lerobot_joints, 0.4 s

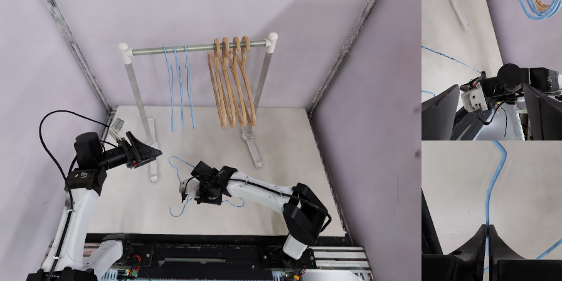R joints 56 99 71 -46 -9 -32, 191 -14 88, 4 32 -95, 100 -2 3, 3. L joints 5 59 57 -24 57 -40, 265 180 321, 57 -79 -22, -27 -44 86, 75. Camera -116 -4 958, 57 0 -82, 1 -100 1
{"right_j1.pos": 55.9, "right_j2.pos": 99.4, "right_j3.pos": 71.5, "right_j4.pos": -45.5, "right_j5.pos": -8.9, "right_j6.pos": -32.1, "right_grip.pos": 3, "left_j1.pos": 5.3, "left_j2.pos": 59.0, "left_j3.pos": 56.6, "left_j4.pos": -23.6, "left_j5.pos": 56.9, "left_j6.pos": -39.6, "left_grip.pos": 86}

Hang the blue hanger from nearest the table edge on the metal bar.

{"right_j1.pos": 53.3, "right_j2.pos": 92.0, "right_j3.pos": 73.0, "right_j4.pos": -60.8, "right_j5.pos": -15.0, "right_j6.pos": -60.1, "right_grip.pos": 0, "left_j1.pos": 5.8, "left_j2.pos": 62.7, "left_j3.pos": 61.4, "left_j4.pos": -49.3, "left_j5.pos": 61.5, "left_j6.pos": 0.8, "left_grip.pos": 86}
